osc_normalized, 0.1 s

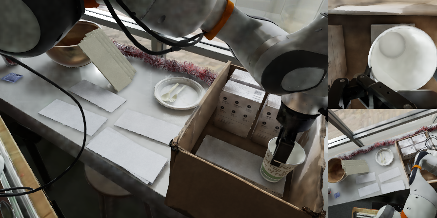R 600 -499 135, 1 -6 -100, -96 -28 1, 88. Camera 134 -542 603, 52 53 -68, 73 -69 2

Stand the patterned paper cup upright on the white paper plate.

[0.001, -0.003, 0.001, 0.000, 0.000, 0.000, -1.00]
